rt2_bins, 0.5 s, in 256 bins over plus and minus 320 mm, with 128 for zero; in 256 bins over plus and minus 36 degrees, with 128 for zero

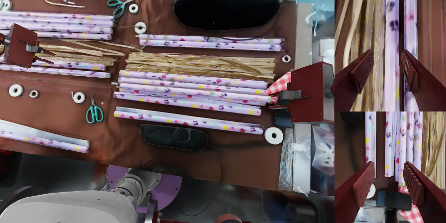R 440 -543 223, 1 35 -94, 100 -3 0, 37. L 617 433 72, 1 -48 -88, -100 0 -1, 37. Base. Camera 291 -210 820, 14 6 -99, 8 -100 -5

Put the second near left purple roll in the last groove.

0 128 128 128 128 128 128 151 108 163 128 117 129 126 152 128 128 128
